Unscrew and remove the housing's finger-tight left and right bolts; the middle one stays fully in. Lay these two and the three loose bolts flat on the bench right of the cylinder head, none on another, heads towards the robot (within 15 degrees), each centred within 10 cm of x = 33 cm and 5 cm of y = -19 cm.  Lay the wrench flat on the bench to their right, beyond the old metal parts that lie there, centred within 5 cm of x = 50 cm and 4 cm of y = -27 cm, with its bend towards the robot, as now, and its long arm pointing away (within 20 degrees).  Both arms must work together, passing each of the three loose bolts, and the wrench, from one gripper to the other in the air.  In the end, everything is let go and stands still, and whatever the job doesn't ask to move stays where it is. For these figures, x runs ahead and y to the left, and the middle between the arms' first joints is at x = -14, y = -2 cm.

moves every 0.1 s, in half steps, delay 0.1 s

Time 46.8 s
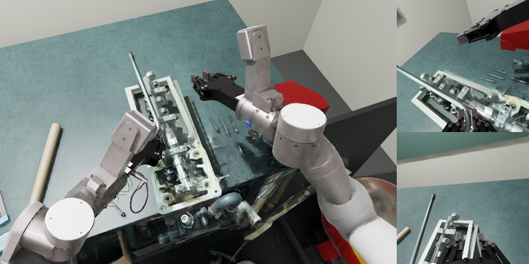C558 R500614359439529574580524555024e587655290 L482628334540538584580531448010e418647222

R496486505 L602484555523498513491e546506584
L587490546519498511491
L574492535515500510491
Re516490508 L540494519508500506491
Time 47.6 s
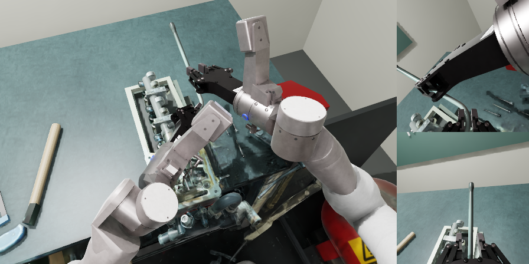C558 R498610360438527574579525557024e590651295 L503625345535527590577546456010e429649240

L499496502
hold
hold
hold
hold
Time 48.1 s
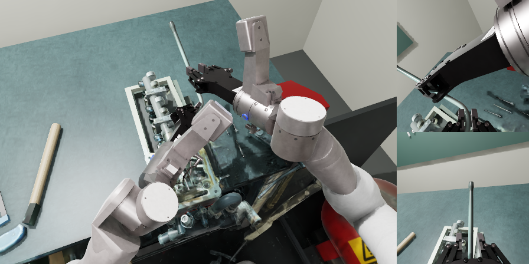C558 R498610360438527574578525557024e590651295 L503625345534527590577547457010e429649240

hold
R494508513499504502500
R487516527497508505500
R478516527498504504500
R477512525
R487504514499500502476
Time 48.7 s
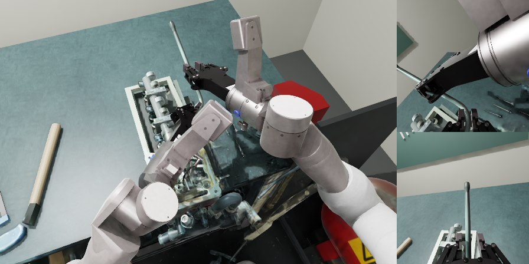C558 R496613365440526576580527554024e589651295 L503625345534527590577547457010e429649240

R494500504499500502476
R496498498500500500485
R498498499500500500492
R498498499500500500492
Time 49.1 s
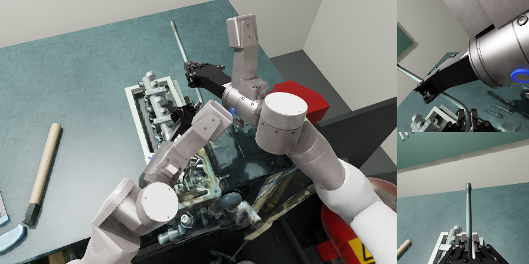C558 R495613366440526576580528553009e588651296 L503625345534527590577547457010e429649240

R498500499502500501492
hold
hold
hold
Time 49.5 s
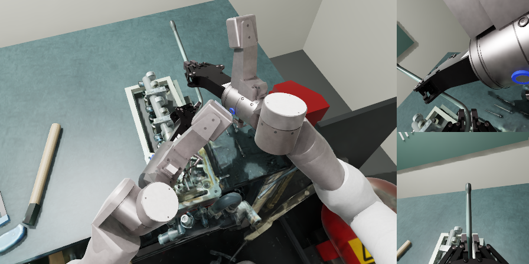C558 R495613366440526576580528553009e588651296 L503625346534527590577547457010e429649240

hold
L501500498498502499515
L501500498500500500515
L498500499500500500512
hold
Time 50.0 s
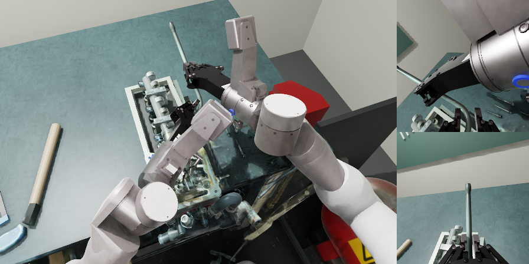C558 R494614366440526576580528554009e588651295 L503624345534527590577547457023e429649240

hold
hold
hold
L492494479
L485488457
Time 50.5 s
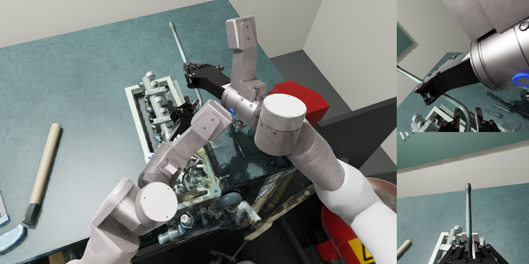C558 R494614366440526576580528553009e589651295 L503624345535527590577546456024e429649239

R516518518494498495492 L463492447494504495540
R531536537487498490492 L444500445485506490540
R556558564481500484492 L409508444474508485534
R564570575477500483492 L392514438467512482515
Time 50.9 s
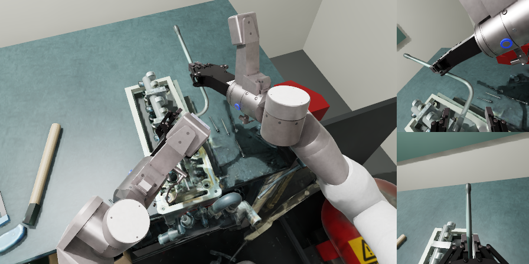C558 R498619370440533573580527553009e591649296 L496624333541533585577537448060e422647230

R574578586476502480492 L377520442467508482506e417434385
R571578583476500480492e550450526 L379528442468508483500e427422379
R570578582477500483492e548444529 L385546448475504488500
R569576584480502482492 L398558449479502492500
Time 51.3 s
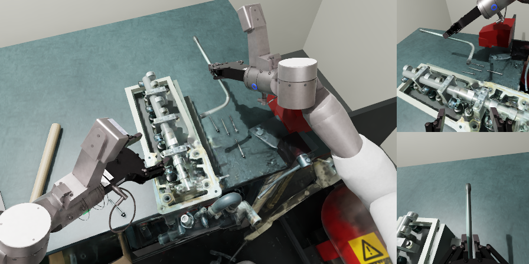C558 R511635386445553565583525550009e599643300 L475629320555544571574513434070e408635208

R559578577482504482492 L417574447483502494500
R551574571485506484492 L424580451488500497500
R542578566487506485492e502460523 L434590449490500498500
R538582565489508486492e495462524 L439596451491498500500
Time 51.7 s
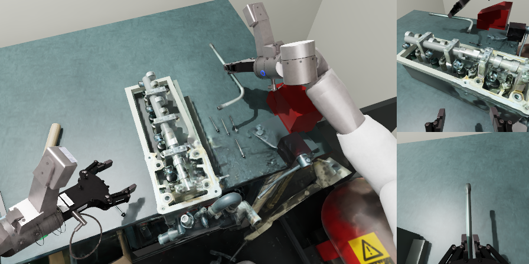C558 R522651400452566559586521546009e601635305 L460641310559547566573504432070e404623188

R535568557493510488492 L444598451493498501500
R523554544494508493492 L446596450e529520448
R505528522 L469582472493498497500e517522477
R499510506 L493566497494498495500
